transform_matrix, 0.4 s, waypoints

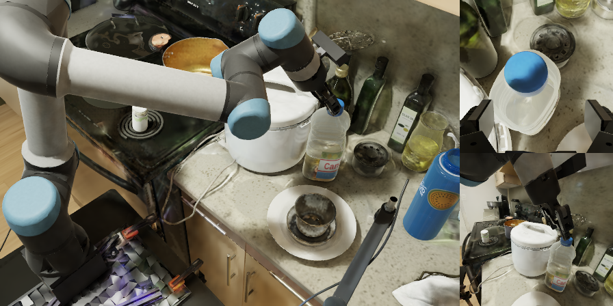R 618 -327 264, 51 -18 -84, -35 -94 -2, 67. Camera -101 -677 925, 49 45 -74, 68 -74 0
matrix: 0.782 -0.353 0.513 0.618 -0.306 -0.935 -0.179 -0.327 0.543 -0.017 -0.840 0.264; gripper: 0.067

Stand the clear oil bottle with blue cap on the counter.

matrix: 0.771 -0.341 0.538 0.626 -0.282 -0.940 -0.193 -0.320 0.571 -0.003 -0.821 0.279; gripper: 0.068
